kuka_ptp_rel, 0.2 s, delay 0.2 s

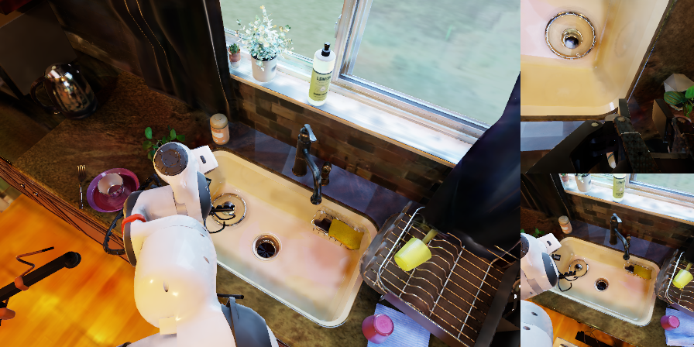R joints 35 -3 11 -135 -1 158 32, 419 439 220, 31 32 -90, -28 93 23, 29. Camera 78 -28 1074, 46 29 -84, 54 -84 0

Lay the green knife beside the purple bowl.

PTP_REL {A1 -1.29, A2 -5.01, A3 -4.52, A4 -2.44, A5 -0.65, A6 -4.27, A7 -2.62}
